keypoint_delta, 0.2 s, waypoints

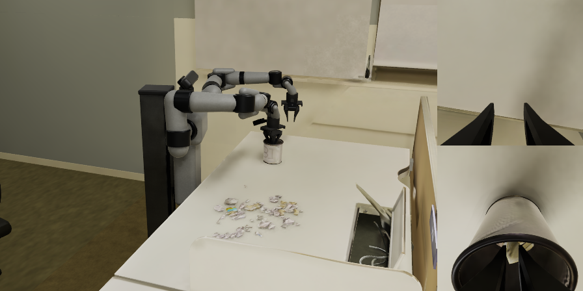R 242 746 2050, -2 100 -1, 75 1 66, 12. L 358 693 2273, 0 100 -1, -99 0 12, 28. Base. Camera 823, 0 34 94, 100 0 0

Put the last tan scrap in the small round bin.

R501507500491499493510499509 L499500500497501500506500500 B500500500
